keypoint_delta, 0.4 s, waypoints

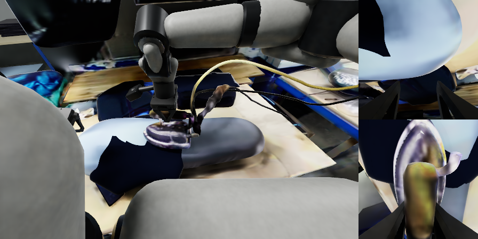R -41 323 315, 2 100 -4, 7 4 100, 30. L -358 357 292, 4 94 34, -100 1 8, 45. Base. Camera 571, 0 73 68, 100 1 0

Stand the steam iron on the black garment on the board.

R424498496502501532494498473 L500500500504500500496500500 B500500500
